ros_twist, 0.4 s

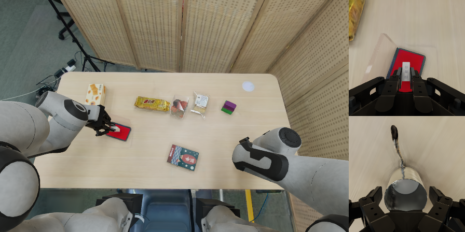R 307 -373 68, 0 0 -100, -85 -52 1, 78. L 395 309 89, 2 -42 -91, -100 -5 0, 13. Camera 153 -19 887, 38 2 -93, 7 -100 1

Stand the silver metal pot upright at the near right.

right_twist: {linear: {x: 0.000, y: -0.001, z: 0.069}, angular: {x: 0.00, y: 0.00, z: 0.00}}
right_gripper: {position: 0.085}
left_twist: {linear: {x: -0.037, y: -0.120, z: 0.045}, angular: {x: -0.01, y: 0.00, z: 0.00}}
left_gripper: {position: 0.000}
